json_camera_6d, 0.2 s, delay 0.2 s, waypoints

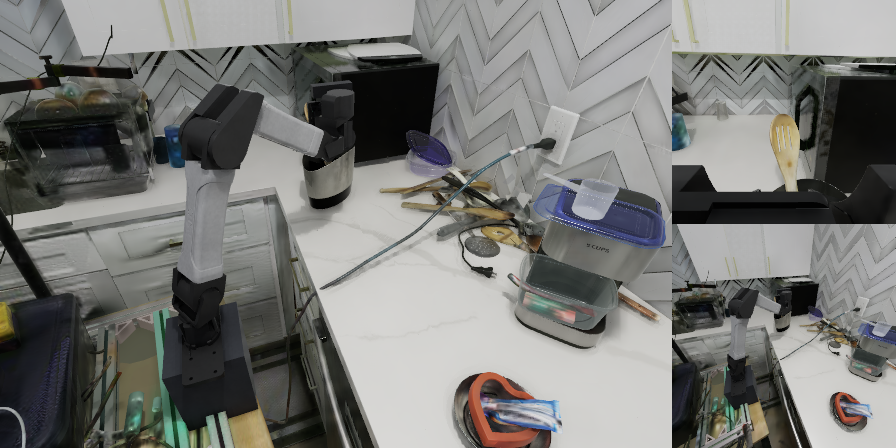R -35 -253 951, -27 -54 80, 96 -18 20, 49. Camera 563, -1 -82 -57
{"arm": {"position": [-0.035, -0.253, 0.951], "rotation": [-0.035, -0.821, -0.570, 0.961, -0.183, 0.205], "gripper": 0.049}}

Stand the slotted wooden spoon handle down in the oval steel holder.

{"arm": {"position": [-0.036, -0.260, 0.945], "rotation": [-0.044, -0.810, -0.584, 0.960, -0.196, 0.198], "gripper": 0.049}}
